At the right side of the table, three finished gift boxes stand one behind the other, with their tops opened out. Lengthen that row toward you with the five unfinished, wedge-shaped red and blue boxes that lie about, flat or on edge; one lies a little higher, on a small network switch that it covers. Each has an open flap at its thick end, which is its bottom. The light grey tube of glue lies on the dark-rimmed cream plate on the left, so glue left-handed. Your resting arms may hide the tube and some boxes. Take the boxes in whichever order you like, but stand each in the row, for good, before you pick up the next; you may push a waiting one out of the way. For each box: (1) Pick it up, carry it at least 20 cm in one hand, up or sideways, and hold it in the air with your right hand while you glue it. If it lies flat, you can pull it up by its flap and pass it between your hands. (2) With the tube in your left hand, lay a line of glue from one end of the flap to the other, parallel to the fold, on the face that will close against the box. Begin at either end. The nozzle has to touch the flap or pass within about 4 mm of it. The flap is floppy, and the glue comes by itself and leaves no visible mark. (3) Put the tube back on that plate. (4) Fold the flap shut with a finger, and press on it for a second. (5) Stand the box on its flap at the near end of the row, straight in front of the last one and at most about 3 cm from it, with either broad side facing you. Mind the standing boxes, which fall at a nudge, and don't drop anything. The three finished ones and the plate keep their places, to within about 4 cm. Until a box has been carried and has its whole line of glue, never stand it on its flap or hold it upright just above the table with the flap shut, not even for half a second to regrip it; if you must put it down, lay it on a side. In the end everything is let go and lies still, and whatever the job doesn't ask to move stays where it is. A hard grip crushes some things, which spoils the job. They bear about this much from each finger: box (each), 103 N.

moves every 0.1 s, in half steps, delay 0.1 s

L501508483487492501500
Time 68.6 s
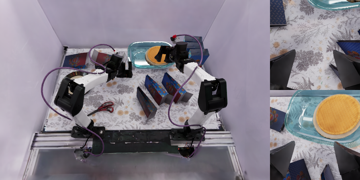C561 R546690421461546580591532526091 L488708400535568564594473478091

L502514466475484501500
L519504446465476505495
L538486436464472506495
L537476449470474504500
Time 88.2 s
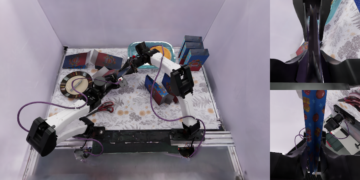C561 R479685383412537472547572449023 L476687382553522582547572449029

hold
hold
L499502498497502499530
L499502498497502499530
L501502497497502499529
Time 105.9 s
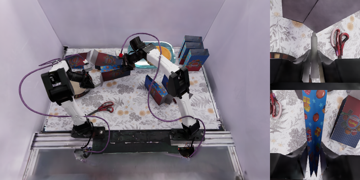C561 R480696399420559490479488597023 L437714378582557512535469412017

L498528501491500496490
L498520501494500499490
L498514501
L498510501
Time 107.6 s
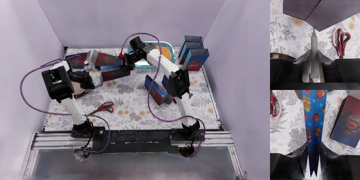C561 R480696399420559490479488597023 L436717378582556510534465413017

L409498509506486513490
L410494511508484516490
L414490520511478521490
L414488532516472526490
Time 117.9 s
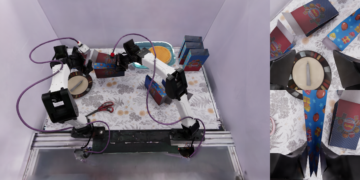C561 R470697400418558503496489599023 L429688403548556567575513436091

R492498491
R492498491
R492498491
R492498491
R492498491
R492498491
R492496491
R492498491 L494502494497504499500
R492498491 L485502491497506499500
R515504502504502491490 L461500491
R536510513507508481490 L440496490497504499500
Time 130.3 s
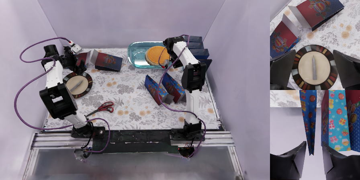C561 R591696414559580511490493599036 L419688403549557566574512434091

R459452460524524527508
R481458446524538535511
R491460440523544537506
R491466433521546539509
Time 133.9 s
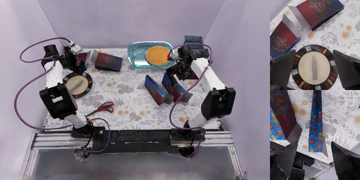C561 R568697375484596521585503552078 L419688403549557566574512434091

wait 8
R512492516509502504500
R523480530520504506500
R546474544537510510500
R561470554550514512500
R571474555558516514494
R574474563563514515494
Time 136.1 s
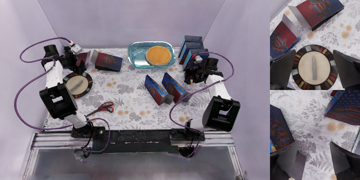C561 R596709387482574565597501525072 L419688403549557566574512434091

R558512556556510503494
R556514557554512504495
R558522556556514503500
R560524552558518502500
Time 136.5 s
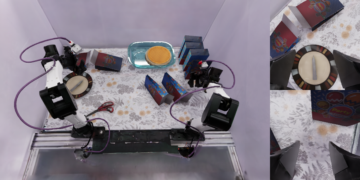C561 R603716390486562577598501517067 L419688403549557566574512434091

R548506548554516500500
R540494550550514497500
R534480554548512494500
R530480549545510493500
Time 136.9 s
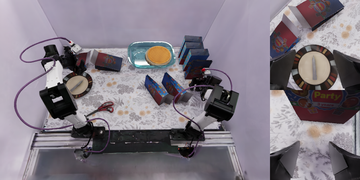C561 R609727392492551586600503508066 L419688403549557566574512434091

R522486543535508495500
R518480541527506495500
R513472544524502493500
R510472539519502493500
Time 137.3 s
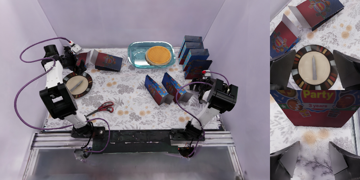C561 R612731396495542591600504504066 L419688403549557566574512434091

R510478536515502493500
R510478536515502493500
R508478540514500492500
R507478542514500492500
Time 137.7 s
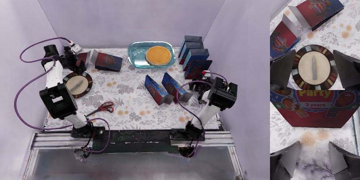C561 R612733397496542591600505503066 L419688403549557566574512434091

R507474538512500493500
R507474531512500493500
R506474525510500494500
R506474525510500494500
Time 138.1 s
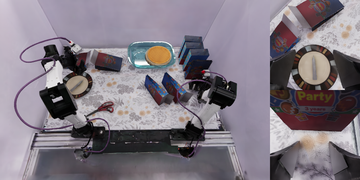C561 R612733399496540591600504503066 L419688403549557566574512434091

R506474525510500494500
R506474525510500494500
R506474522510500494500
R506480517509500495500
R504488510
R502494503
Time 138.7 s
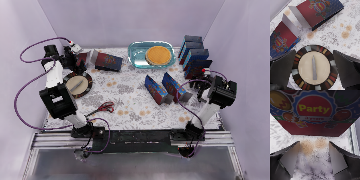C561 R613730402497537593600501503066 L419688403549557566574512434091

hold
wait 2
R499502503
R500502507
R500502512
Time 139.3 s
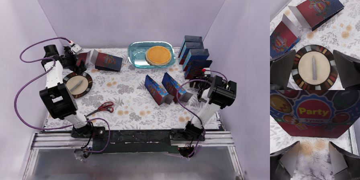C561 R613730402497536593600500503066 L419688403549557566574512434091

R498502513
R498502513
R499504510
R500506512
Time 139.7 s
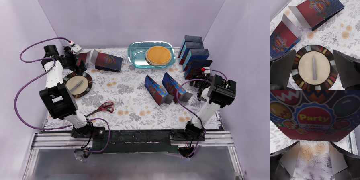C561 R613729405496535594600500504066 L419688403549557566574512434091

R499508510
R499508510
R496508509
R497508511
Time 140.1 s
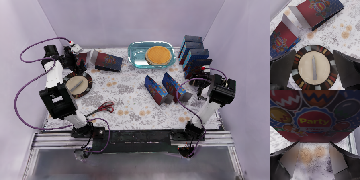C561 R613729407496535594600500504066 L419688403549557566574512434091

R497508511
R499510506495500503500
R497512499493500504500
R497514495493502504500
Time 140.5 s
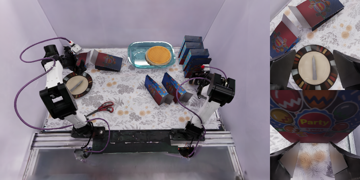C561 R613728409496534594600499504066 L419688403549557566574512434091

R498514492493502504500
R498514492493500504500
R498514492493500504500
R495512477493498504500
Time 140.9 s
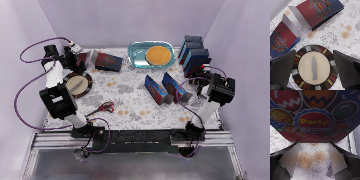C561 R613728409497534594600500504066 L419688403549557566574512434091

R496508463494498501500
R495508439489498502500
R490510419485498502500
R481484423477492498500
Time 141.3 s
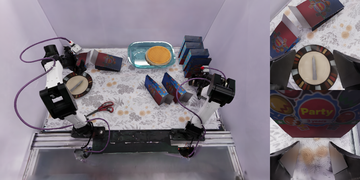C561 R612731405496539592600502503066 L419688403549557566574512434091

R468458440472484493500
R446438451463478490505
R436430453456474490505
R421426448449472489507
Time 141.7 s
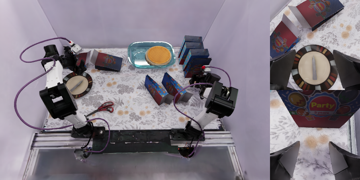C561 R609722398494547588600500507069 L419688403549557566574512434091

R419434430441474492500
R418446412434478492500
R417452403432480493500
R417462400431480491500
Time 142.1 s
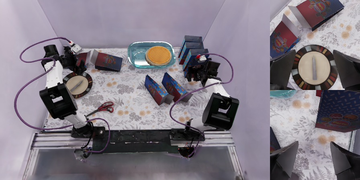C561 R595704395485566574597497523073 L419688403549557566574512434091

R422466400434480489500
R429472403438478487505
R435480406439478486505
R439494413441478485500
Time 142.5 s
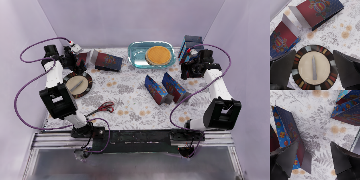C561 R582694387481581555594499535078 L419688403549557566574512434091

R446502420447480486500
R464506433458484489500
R474508446465486489500
R478508460472488489500
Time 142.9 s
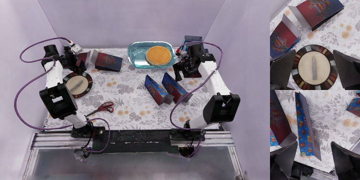C561 R573693380481591536590501544078 L419688403549557566574512434091

R476508468478488490500
R479508473481490493500
R487510475485494495500
R495512480486496497500
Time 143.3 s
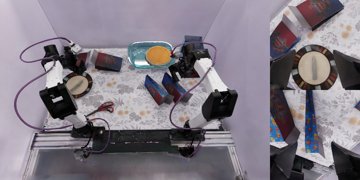C561 R569694378482595527587502550078 L419688403549557566574512434091

R496516482488498496500
R494518483489496497500
R493518481489496497500
R496516482490498499500
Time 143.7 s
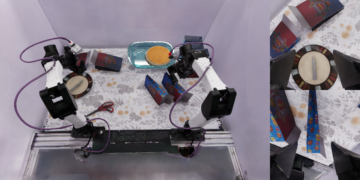C561 R568696377483595525586502551078 L419688403549557566574512434091

R498514482490498499500
R501514483492500498500
R501512483492500498500
R501512483492500498500
R501512483492500498500
R502512485492500498500
R502512485492500498500
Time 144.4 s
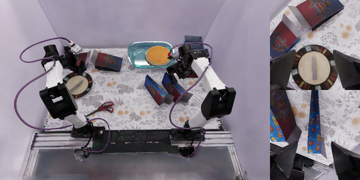C561 R567696377483596524586502551078 L419688403549557566574512434091

R503510486493500500500
R504508491
R501502494
hold
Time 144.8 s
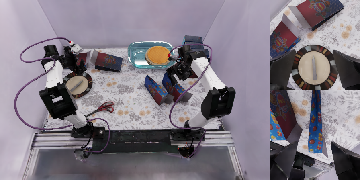C561 R568697375484596521586503551078 L419688403549557566574512434091

hold
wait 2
R498516513504500500500
R494534525507500500500
R490558530508500502500
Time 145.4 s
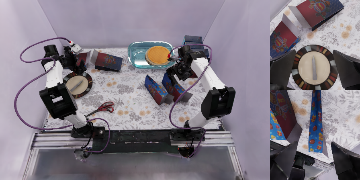C561 R568698375484597520586504551078 L419688403549557566574512434091

R488570538510502501500
R485576537511502503500
R484574538511502503500
R485564533510500501500
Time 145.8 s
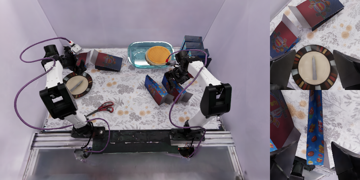C561 R567712375484597517586505551078 L419688403549557566574512434091

R486556530510500501500
R488532526510500501500
R490514525511500503500
R491500524511500503500
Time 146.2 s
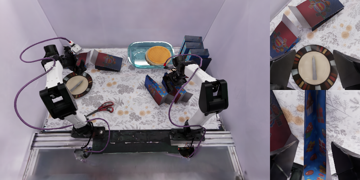C561 R566719376484597517586505551078 L419688403549557566574512434091

R492496521510500501500
R493496516508500502500
R494498513507500500500
R494498513506500501460
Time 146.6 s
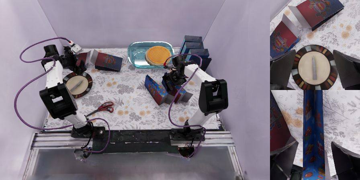C561 R566719378484597519586504551078 L419688403549557566574512434091

R495498508503500501460
R499498506503500501460
R499498503500500500460
R499498503500500500464
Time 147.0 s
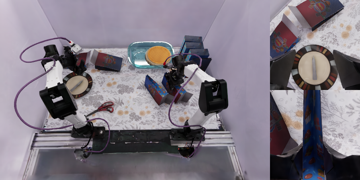C561 R566719379484597521586503551036 L419688403549557566574512434091

R499498503500500500465
R499498503500500500466
R498498501500500500466
R502480492496500500490
R503462482492500498490
R502434477490496499490
R501408478491492501490
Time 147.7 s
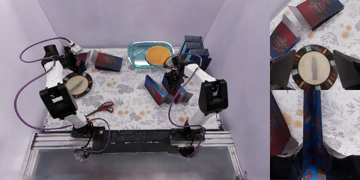C561 R566717378485597519586504551035 L419688403549557566574512434091

R501418478494490501490
R504412483496486505490 L516496492500506496500
R508410483497480507490 L532494483499512494500
R510396494499478510490 L546490476496516490500
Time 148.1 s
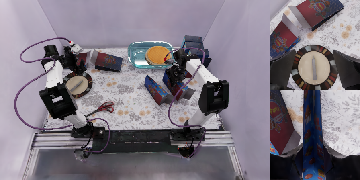C561 R565706378483597517584505554035 L420688402550557566574511434091

R498390492506474513490 L564478463500524488494
R488396481507472515490 L578466452502530487494
R478406471506470517490 L583460444503532486495
R465408463510470520490 L585458440503532486500
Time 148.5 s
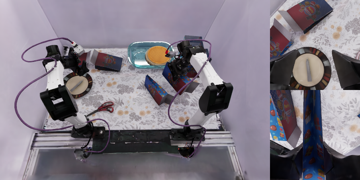C561 R565693381478595520578506562035 L427686398557555561569508428086

R459404460515470521490 L584458439502532485500
R452402457518470522490 L585460436501532483500
R460420461515476517490 L562470452501524486500
R455424462516476518490 L562468452502524485493
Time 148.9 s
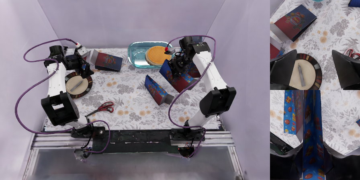C561 R559681377467591523569507572035 L439679389569551552558505418085

R453430458516476518490 L566466450502526485493
R446422454518472522490 L576460441504530483495
R457430461519478519490 L560466453503524486500
R455428457520476521490 L559462452503524486500
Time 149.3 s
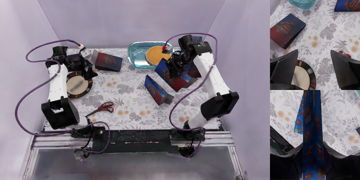C561 R552674374459588524562507578035 L448675382576547545549504413079

R451432455518476522490 L561462451502524485500
R442430451519472523490 L574458445501528483500
R435428448521470527490 L580450439503530482494
R435426448522470529490 L580446439501532483494
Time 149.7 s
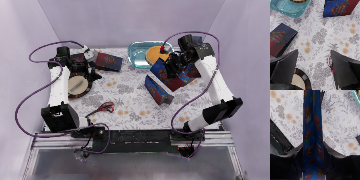C561 R546669369451584525554507584035 L455671376582543537540503409078

R436426450523470530490 L577446438499530484495
R432434455524468532490 L578446443498532485500
R430440459523468533490 L580448443498532485500
R431448460523468533490 L580448446496532486500
